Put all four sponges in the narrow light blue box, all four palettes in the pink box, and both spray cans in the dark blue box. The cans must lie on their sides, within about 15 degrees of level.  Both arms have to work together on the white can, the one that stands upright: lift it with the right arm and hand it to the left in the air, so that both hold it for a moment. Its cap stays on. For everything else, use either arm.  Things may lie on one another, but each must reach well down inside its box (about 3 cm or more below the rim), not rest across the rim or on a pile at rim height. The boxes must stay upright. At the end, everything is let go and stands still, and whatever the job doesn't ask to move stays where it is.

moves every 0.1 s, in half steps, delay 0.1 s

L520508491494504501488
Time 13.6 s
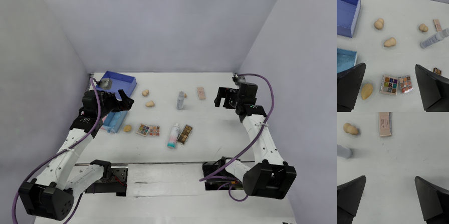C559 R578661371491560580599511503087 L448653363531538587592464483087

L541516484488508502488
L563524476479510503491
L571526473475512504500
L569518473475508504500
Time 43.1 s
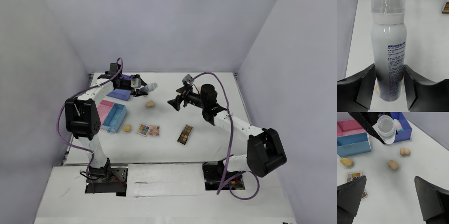C559 R509652371416515552552500585086 L473666391594531512498540408044

R585504463484518487500 L418552545504492537490
R587508463480520487500 L417546547506492537490
R589512464478520486500 L415544549506492537490
R591516466478522486500 L413546547506490537490
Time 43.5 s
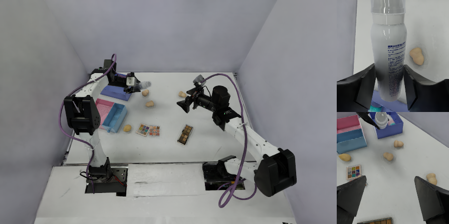C559 R521648366421519559560501580086 L461669399588543518496546411044

R591518466478522486500 L411546546506490537490
R589516466478522486500 L411546546506490537490
R589510464478522486500 L413544551506490537490
R587504463480522487500 L411544550506490537490
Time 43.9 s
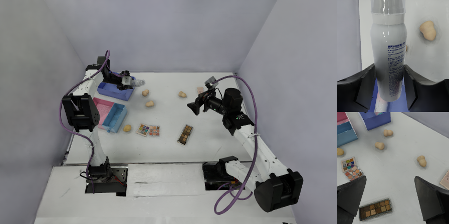C559 R535648362431526567570504571086 L449671406581553526494552415044

R585492463482520487500 L411544550506490537490
R583484463484520487500 L409544550506490535490
R581484461484518489500 L409542550506490535490
R578486456484516489500 L408542552506490535490
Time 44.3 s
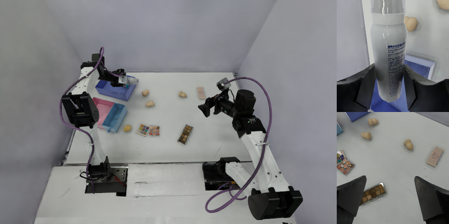C559 R550647358443535575580504559086 L437673414571562534490557418044

R576488454483514491500 L407540552506490537490
R572488453483512491500 L407540550506490537490
R570486453483512491500 L407540550506488537490
R567486452483510493500 L407546548504488537490
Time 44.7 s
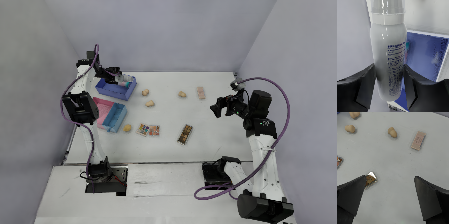C559 R565644354457542580588503546086 L425675422561568541485561422044

R565486452483510493500 L407548550504488537490
R564488454483510495500 L423564540499490532490
R560488455483508495500 L437580528491492529490
R560490457482508497500 L459584514486494522490
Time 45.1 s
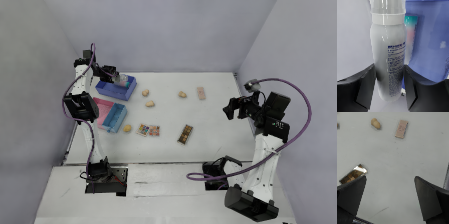C559 R579641349470548583594500534086 L413678428550573547480562424044

R558488457484508497500 L472578510485494518490
R530490464488502500500 L481558503488496514490
R521490469492498501500 L485552504488496512490
R515490472492498501500 L487550504488496512490
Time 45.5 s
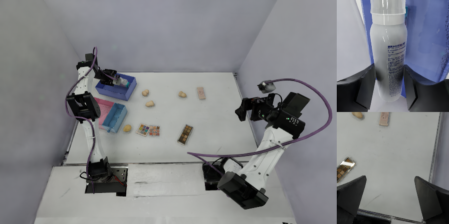C559 R591641345481555581597499523086 L410687429546577543478557421044

R509484479 L489546504490496511490
R509484483498498502500 L492558501486496510490
R502488486497496504500 L494562499486498510490
R498488488499496506500 L494558499486498510490
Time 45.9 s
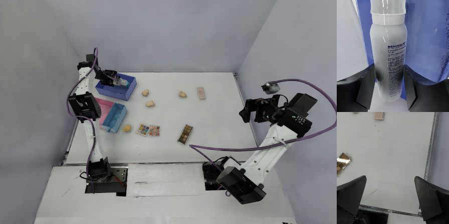C559 R596640342484558580598498521086 L410690430545579542477556420044

R493488493501494506500 L492558499486498512490
R487488496501492506500 L492552499488498512490
R482488497503492507500 L492546499488498510490
R484486499503494507500 L492540499490496511490
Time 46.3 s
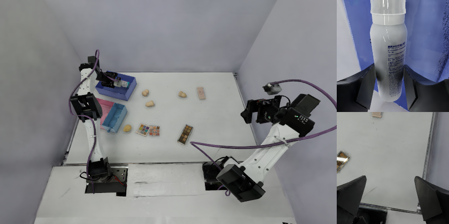C559 R597640341485560579598497520086 L409694430544581539477553418044

R484486499503494507500 L494542499488496510490
R486488500503494507500 L494546497488498510490
R490492498501496504500 L496550497488498510490
R494498499 L497550493487498508490
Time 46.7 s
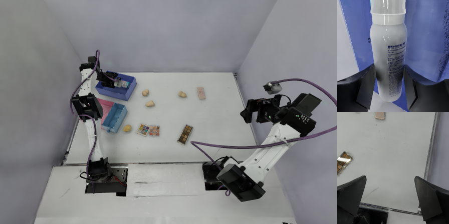C559 R595639341482558579597499522086 L408696430543581539477552418044

L499542492489498508490
L499536494491498509490
L499534496491498509490
L499530496492498509490
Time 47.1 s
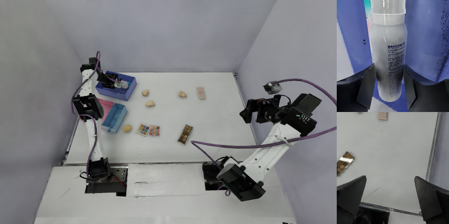C559 R595638341481558579597500523086 L408698430543582537477550417044

L498526498492498509514
L501526496493498507512
L501524496493498505512
L501520496495498503500
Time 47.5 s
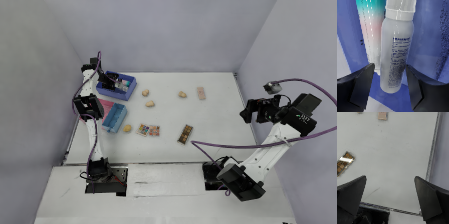C559 R595638341481558579597500523086 L408699430541584536476548416055

L498516498
L497516495
L496508497
L496508497
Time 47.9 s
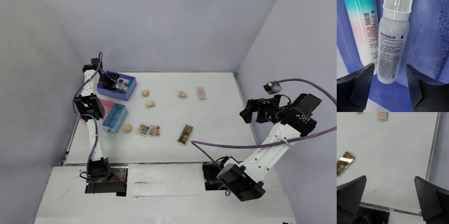C559 R595638341481558579597500523086 L408701430539585536475547416055

L498504498
L498504498
L498504498
hold
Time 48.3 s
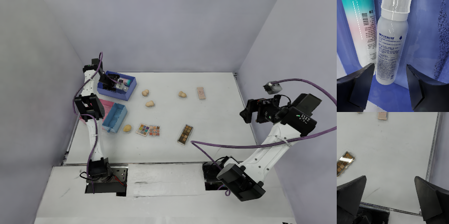C559 R595638341481558579597500523086 L408702430539585535475547415055

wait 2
L500468500505502497500
L502438500511502496500
L509392493519500493500
L518348487526500490500
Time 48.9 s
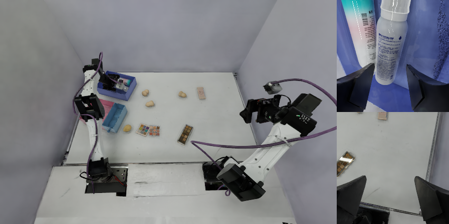C559 R595638341481558579597500523086 L408702429539585535475546415055

L515348492528500492500
L531344485528500492500
L548378467519498493500
L566430442503496492531
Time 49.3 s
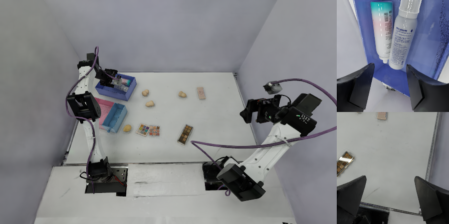C559 R595638341482558579597500523086 L410686426540582541477552418055

L572442441501496494531
L577448448503496496522
L569456446500494498500
L560464445498490500500
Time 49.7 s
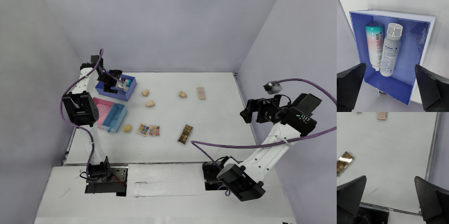C559 R595638341482558579597500523086 L421684414542583536480548414086

L556466444498488502500
L556468442498488502500
L558468443497490504500
L556468442496490501500
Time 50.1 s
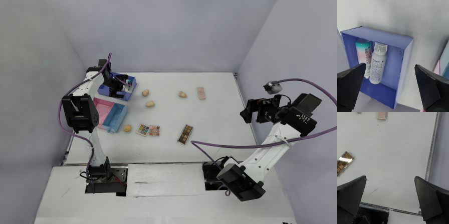C559 R595638341482558579597500523086 L431685403541585532483541411086

L556470442496488501500
L557476438494488501500
L557478436494488501500
L557478438494488501500
